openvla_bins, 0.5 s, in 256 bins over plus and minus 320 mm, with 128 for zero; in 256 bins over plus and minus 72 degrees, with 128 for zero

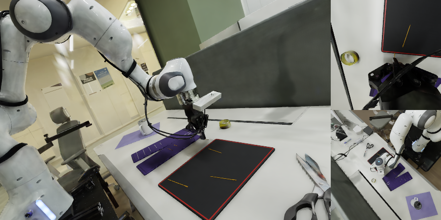R 162 116 741, 36 91 23, -73 42 -54, 0. Camera 353, -37 -91 -20

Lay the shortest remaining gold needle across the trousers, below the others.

85 144 146 130 134 129 0
